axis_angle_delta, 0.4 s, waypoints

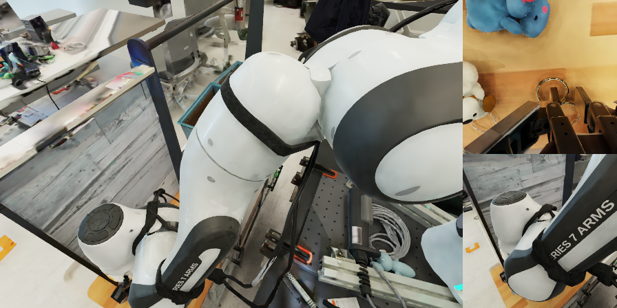R 597 368 129, 8 5 -100, -8 100 4, 23. Camera 313 379 807, 35 -57 -74, -85 -53 0

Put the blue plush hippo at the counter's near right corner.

position: -0.2 -0.1 0.0; rotation: 0.09 0.40 0.91 0.1; gripper: 2.3
